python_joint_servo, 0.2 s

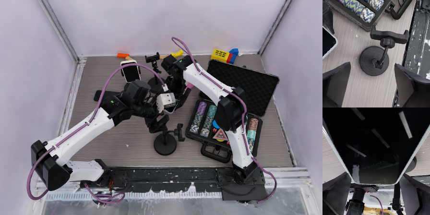R joints 37 125 118 -77 -7 67, 315 2 142, 2 18 -98, -49 -86 -17, 75. L joints -45 72 67 -40 28 19, 183 27 233, 10 -77 -63, -98 -20 8, 70. Camera -175 18 965, 50 2 -87, -1 -100 -3
right.servo_j([0.645, 2.175, 2.066, -1.340, -0.124, 1.170])
right.gripper.move(0.075)
left.servo_j([-0.788, 1.258, 1.166, -0.701, 0.488, 0.340])
left.gripper.move(0.070)

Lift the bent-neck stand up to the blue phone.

right.gripper.move(0.033)
left.servo_j([-0.827, 1.290, 1.155, -0.680, 0.534, 0.365])
